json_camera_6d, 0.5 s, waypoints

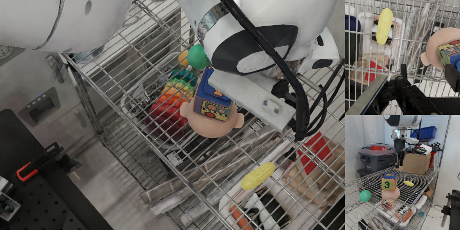R 160 -15 757, -1 45 89, -78 -56 27, 58. Camera 852, 0 -44 -90
{"arm": {"position": [0.160, -0.015, 0.757], "rotation": [-0.620, 0.695, -0.364, -0.785, -0.558, 0.271], "gripper": 0.058}}

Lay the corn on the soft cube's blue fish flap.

{"arm": {"position": [0.178, 0.048, 0.745], "rotation": [-0.768, 0.576, -0.280, -0.641, -0.691, 0.334], "gripper": 0.058}}
